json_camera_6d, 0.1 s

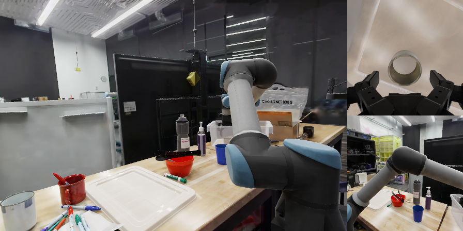R 398 146 1228, 5 100 9, 100 -5 -2, 85. Camera 361, -4 -99 -10
{"arm": {"position": [0.398, 0.146, 1.228], "rotation": [0.012, -0.086, 0.996, 0.999, -0.050, -0.016], "gripper": 0.085}}

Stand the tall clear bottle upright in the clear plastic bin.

{"arm": {"position": [0.395, 0.082, 1.223], "rotation": [0.028, -0.204, 0.978, 0.997, -0.061, -0.041], "gripper": 0.085}}
